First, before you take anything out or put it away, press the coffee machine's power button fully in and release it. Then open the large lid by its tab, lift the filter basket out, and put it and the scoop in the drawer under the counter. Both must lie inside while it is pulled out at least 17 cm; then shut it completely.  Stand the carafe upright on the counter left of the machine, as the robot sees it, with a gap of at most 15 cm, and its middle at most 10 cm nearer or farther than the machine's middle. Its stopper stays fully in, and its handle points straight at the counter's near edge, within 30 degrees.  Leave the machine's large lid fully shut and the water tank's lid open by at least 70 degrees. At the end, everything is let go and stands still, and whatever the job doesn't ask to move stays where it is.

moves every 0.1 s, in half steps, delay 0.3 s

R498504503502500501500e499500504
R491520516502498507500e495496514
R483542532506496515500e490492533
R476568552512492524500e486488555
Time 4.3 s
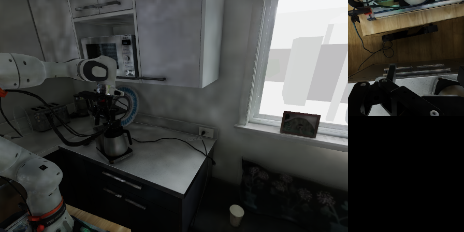C521 R408591446484596477416499554087e353527365

R475594566516492532500e486486578
R478616579521494539500e493484595
R484634584527500543500e505484606
R492644584533506545500e521486611
R503650582539512545500e535490609
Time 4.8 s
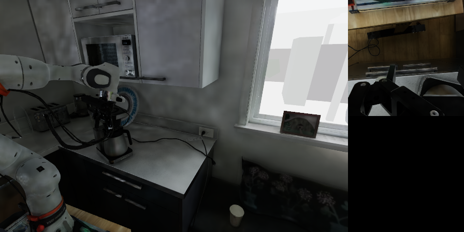C521 R403600454473595483415485551087e351526370

R514648574544518541500e550494603
R526644565548526536500e563498593
R536636552547532531500e572502577
R541624539545538524500e577504561
R544612528540540517500e579506545
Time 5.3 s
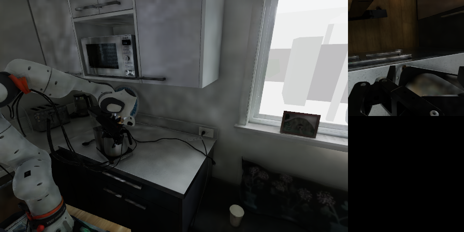C521 R401627469448585507427452548087e354524388

R542596517533538513500e574508531
R538578509527534508500e566508520
R532560504521528506500e553506513
R523540503513520502500e537506508
R513522502509512502500e520504503
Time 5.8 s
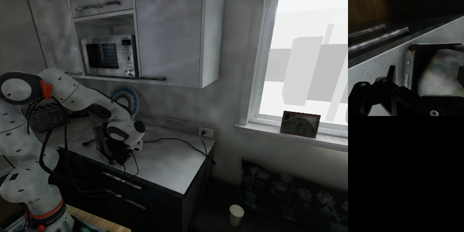C521 R408650475444571541447430548087e367525398

R508510506506506499500
R505502506
R504502505
R503502502
R503502502
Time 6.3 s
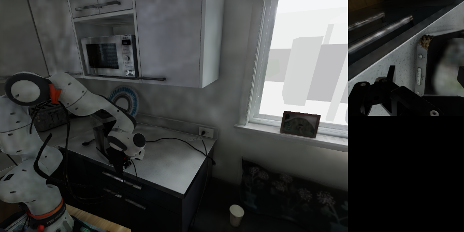C521 R411656474447567552453426548087e373526400

hold
hold
hold
hold
hold
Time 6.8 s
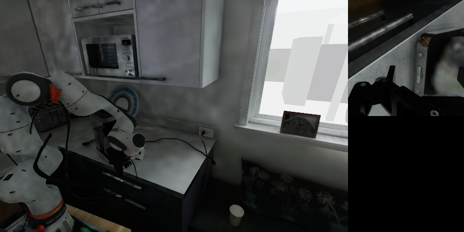C521 R412656475448567553453426548087e373526400

hold
R498512503500500500460
R497526508500500500460
R493538510500500500460
R492546511500500503460
R492548514500498503460
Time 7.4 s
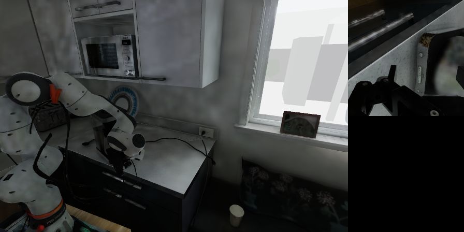C521 R412657475448567553453426548076e374526400

R491548516500498503460
R490546520500498503460
R489542524502500501461
R487530530502500501470
R485518534502500501478
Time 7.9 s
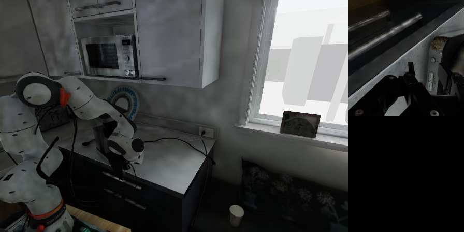C521 R410664476448568553452426548035e380527401

R481508536502498501487
R481502536
R482500534
R484500531
R487500528
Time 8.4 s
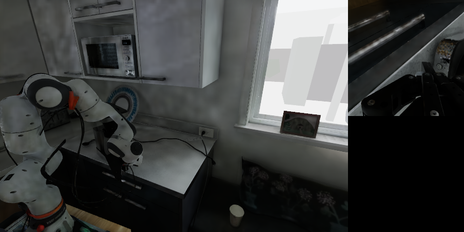C521 R407669479448567553453426548000e385529402

R487500523
R487500523
R487500523
R490500520
R492500517
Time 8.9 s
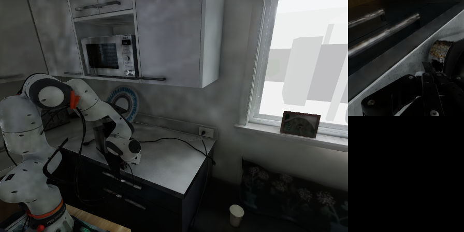C521 R404669483448567553452426547000e385529403

R494500515
R492500514
R492500514
R492500514
R492498514
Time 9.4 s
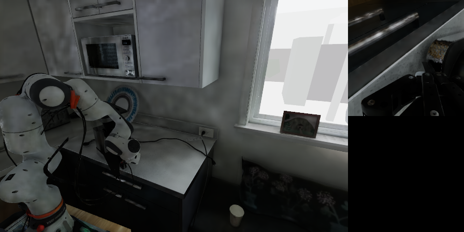C521 R403669484449567553452426547000e385529403

R492498511
R492496511
R492496511
R507486488501502506532
R521474463501502506532
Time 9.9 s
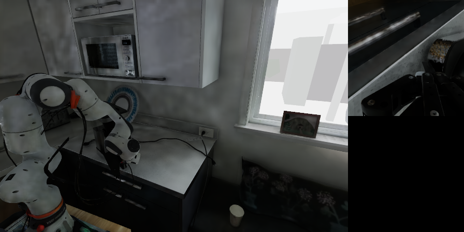C521 R403670484449568553451427548000e385529403

R533464440502504507530
R529464442501502506521
R538472423504510505512
R540480410504518508500
R538486403506522509500
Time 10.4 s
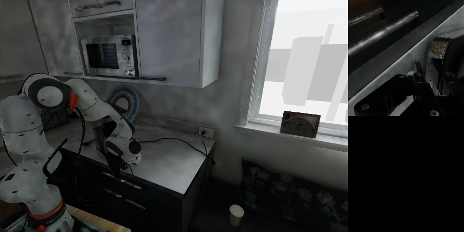C521 R406668482449566555455425548024e384529402

R543488397510528510500
R545488398512532511500
R540486410513530510500
R541488413513532510500
R541488413514534511500
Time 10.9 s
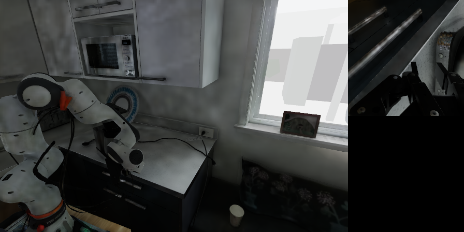C521 R414666469453561564466421551031e384528398

R535490424513530510500
R535508431513534512500
R535528441514540515500
R527554461514542518500
R522578474513544520500
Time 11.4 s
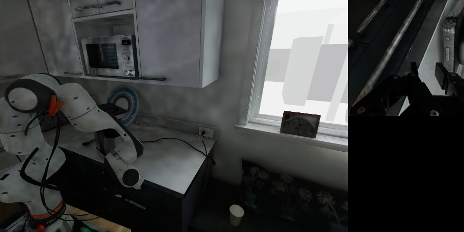C521 R423666454464554576483416552031e387528393

R515576484509534514500
R513584490508532516500
R519586494506534515500
R524578495506532512500
R526570505510526507500
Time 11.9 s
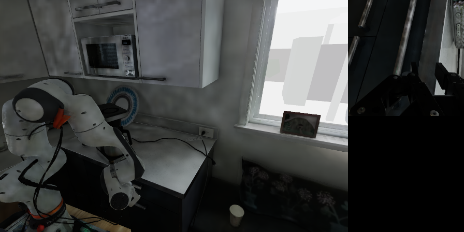C521 R427676449480547586505413549031e399533387

R530558513510520503500
R532548517510514500500
R530538513508510499500
R528528513507506498500
R523520513506504495500
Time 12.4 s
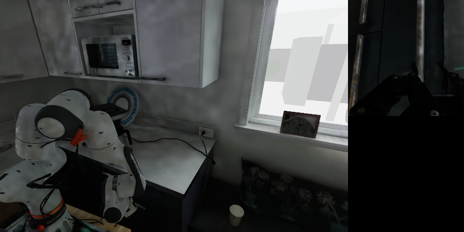C521 R430688452491542590520412543031e414543382

R520512513506502495500
R518508513506502495500
R518506513506500495500
R515504514506500495500
R515504514506500495500
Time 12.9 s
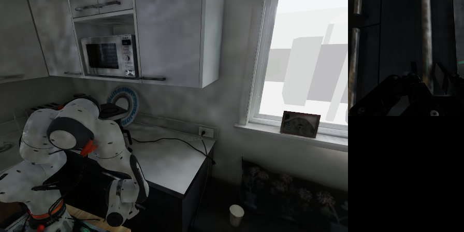C521 R433693455494539592521410539031e421550380

R513500510505500494500
R509498504504500495500
R508496499
R507496498
R508496496502502497468
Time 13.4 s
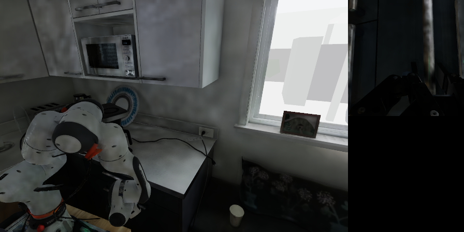C521 R434694458495537593520409537031e424553380

R505496496502502497468
R505496496502502497471
R503500492501500498480
R502502491500500497483
R502502491500500497483
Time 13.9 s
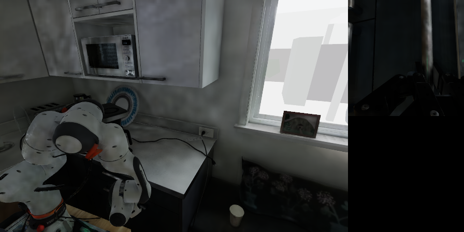C521 R435693459495536593520409536018e424553380

R502502491500500497483
R502502491
R502502491
R502502491
R502502491
R502502491
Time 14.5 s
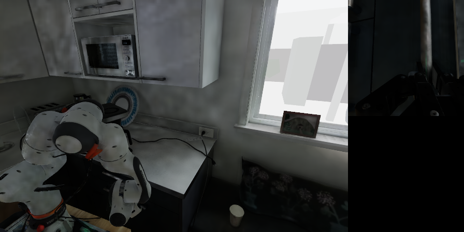C521 R435693459495536593519409536016e424553380

R502502491
R502502491
R502502491
R502502491
R502502491
R502502491
R502502491
R496502479494500505490
R490502467487500508490
R475504441475500516490
R461504415463498522490
R463504419464498521490
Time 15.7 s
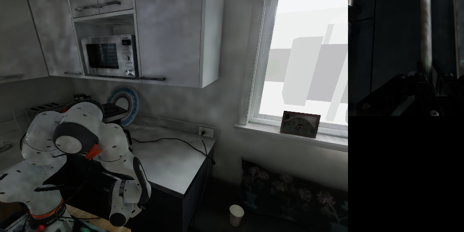C521 R435693459495536593518408536016e424552380

R456504406460498523490
R453504399457498523490
R459504411461498521490
R457504405459498521490
R453504399456498525490
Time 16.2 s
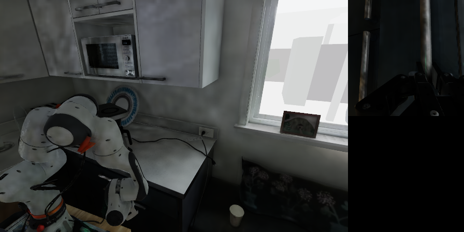C521 R431693450491545589525415546016e418547381

R458504410460498523490
R455504403457498523490
R453504399456498522490
R458504410460500520490
R456504406457500520490
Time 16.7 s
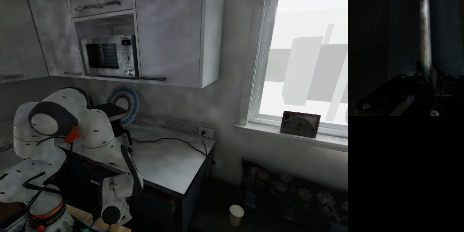C521 R424694437483558580532427560016e410540383

R457504407460500520490
R459504411460500520490
R469504431468500513490
R473504439470502513490
R477504447472502511490
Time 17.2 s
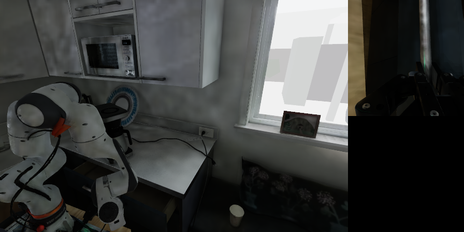C521 R417694423474568568538442572016e403535384

R479504451474500511490
R481504456476500509490
R483504460477500507490
R485504461478502509490
R483504462480502507490
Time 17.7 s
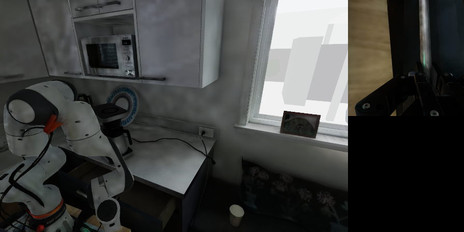C521 R413694415469573561541452578016e399533384

R485504464480502507490
R485504464480500507490
R489504469481500506490
R491504476482502504490
R493504480485502504490
